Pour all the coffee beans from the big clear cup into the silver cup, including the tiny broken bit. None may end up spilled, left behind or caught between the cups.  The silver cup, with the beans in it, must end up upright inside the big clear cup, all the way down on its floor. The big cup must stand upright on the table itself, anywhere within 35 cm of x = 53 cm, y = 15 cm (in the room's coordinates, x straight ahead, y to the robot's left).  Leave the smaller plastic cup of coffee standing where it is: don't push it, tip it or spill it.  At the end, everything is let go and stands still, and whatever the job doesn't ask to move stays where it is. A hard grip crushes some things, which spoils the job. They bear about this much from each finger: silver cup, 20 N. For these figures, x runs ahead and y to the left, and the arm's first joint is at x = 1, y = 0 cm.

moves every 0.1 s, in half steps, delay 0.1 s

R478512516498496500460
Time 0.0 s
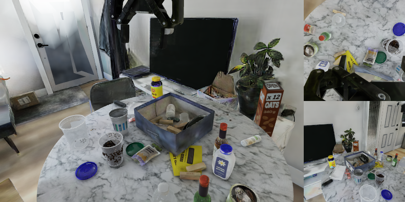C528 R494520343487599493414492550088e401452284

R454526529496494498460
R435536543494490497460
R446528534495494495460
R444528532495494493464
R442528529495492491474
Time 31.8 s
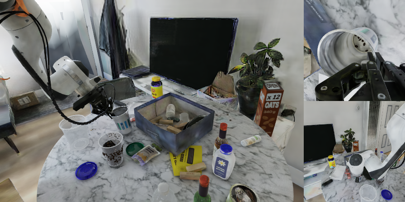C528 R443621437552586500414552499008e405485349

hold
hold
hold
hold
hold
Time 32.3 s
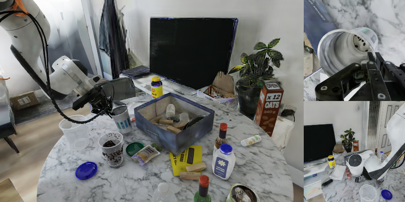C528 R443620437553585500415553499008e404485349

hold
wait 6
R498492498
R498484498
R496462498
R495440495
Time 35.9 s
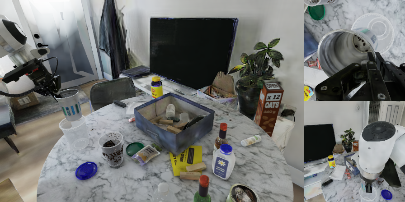C528 R394583419537593499407537499008e393460319

R490490485
R496490485
R499490488
R501492488
R499492488
R499492488
R499492490
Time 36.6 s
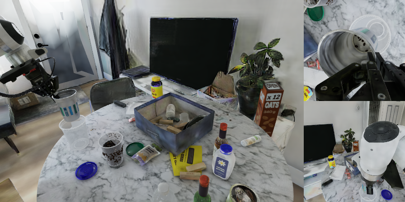C528 R392583418537593499407537499008e392459318

R499494494
R500496496
hold
hold
hold
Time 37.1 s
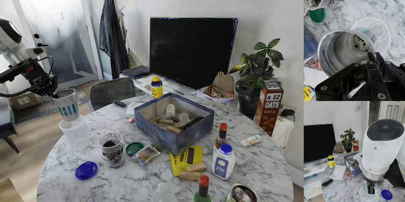C528 R392582416538593500407538500008e392459317

hold
R500502504
R500502504
R500502504
R500502504
R500502504
R500506504
R500510504
R502522502502500502500
R502534502502500504500
R502552504501500506500
R503566506503498508500
R505580509503498510500
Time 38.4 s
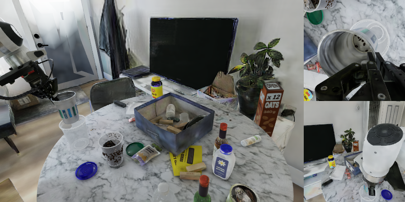C528 R392585415537593499407537500008e392459318

R509590509503498512500
R509594511503498510500
R509590513505498511500
R507572513505498509500
R507560513505498507500
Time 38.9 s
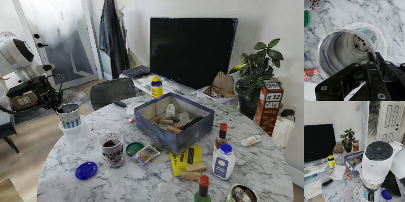C528 R392600415531595498405531500008e394463325

R507550513505498505500
R505544513505498505500
R505536513505498505500
R505532513505498505500
R507530513505498505500
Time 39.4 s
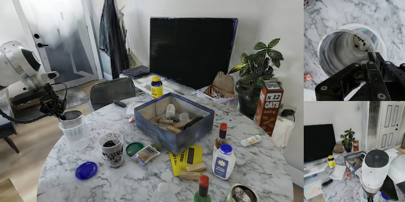C528 R392607415528596497404528500008e395466330

R507528513506498503500
R507528513506498503500
R505526513506496503500
R505526513504496502500
R505520513
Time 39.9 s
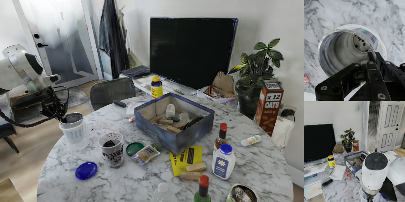C528 R393611415527596498404527500008e395467332

R507514513
R507512513
R507512513
R507512513
R507512513
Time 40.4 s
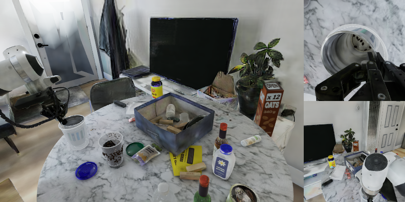C528 R393612415527596498404527500008e395468333

R505512511
R503510508
R502510504
R502508502
R500506502
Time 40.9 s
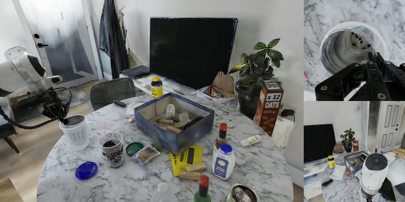C528 R393612416526596500404526499008e395468333

R500506500
R500506500
R500504500
R500504500
R500504500
R500504500
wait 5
R500504500500502500507
R500504500500502500507
R500504500500502500505
R496504498
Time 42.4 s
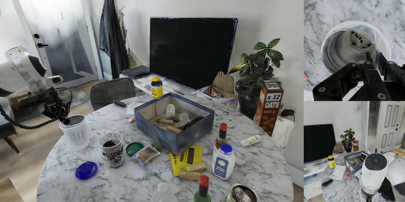C528 R394612417527596500404527499015e396468333

R496504498
R496504498
R496504498
R496504498
R496504498
R496504498
R496486498
R496468498
R496432498499500508500
R495396495500500516500
R493364495499498526540
R493342491498498532540
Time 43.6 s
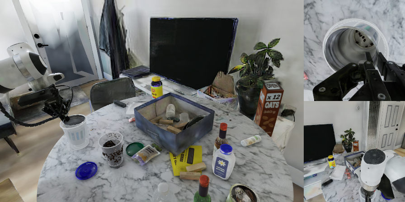C528 R394608419521598501402521501016e396466331

R492338481496496534540
R489340476496494536533
R485382472497494526524
R483422472496494516515
R479458471495494507506
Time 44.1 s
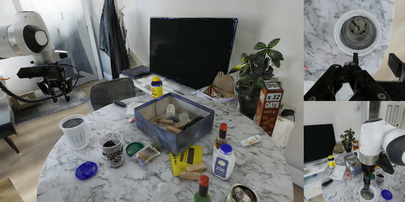C528 R395585421502600502400502502057e398459318

R477476471495494505500
R479480473496494503500
R481480474496494503500
R485480476496496502500
R492480481
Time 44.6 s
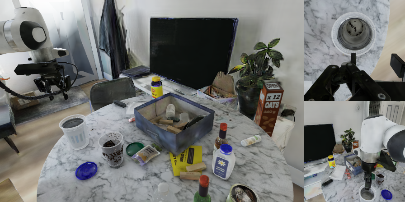C528 R393583419500600500400500500060e398458316

R497486488
R501494494
hold
R502504500
R502504504
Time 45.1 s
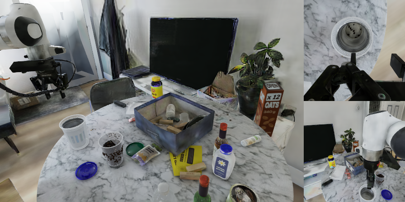C528 R392581417500600500400500500060e397457313

R500504504
R499502506
R499502506
R499502506
R499502506
R499502506
R499502506
R499502506
R499502506
R499502506
R499502506
R499500506
R500500504
hold
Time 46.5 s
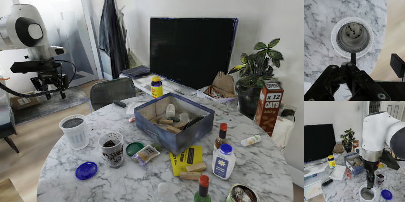C528 R392581417500600499400500500060e397457313

hold
hold
hold
hold
hold
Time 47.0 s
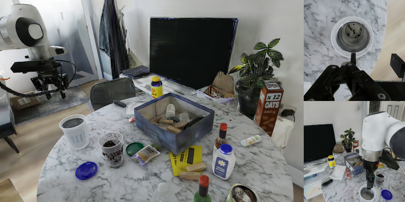C528 R392581417500600499400500500060e397457313

done
